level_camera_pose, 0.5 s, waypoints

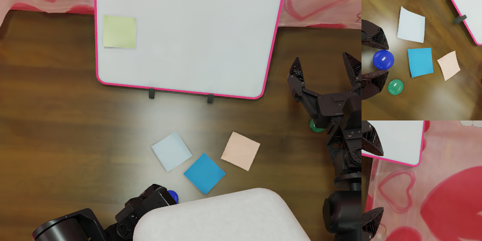R 289 899 301, -9 30 95, 100 -2 10, 92. L -26 1069 1, 44 83 34, 62 -1 -79, 38. Camera 1122, 0 99 17, 100 0 0
R572725325491530595600498510092 L493767250544583534562499421038

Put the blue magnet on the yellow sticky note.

L492760254544579543567502426028
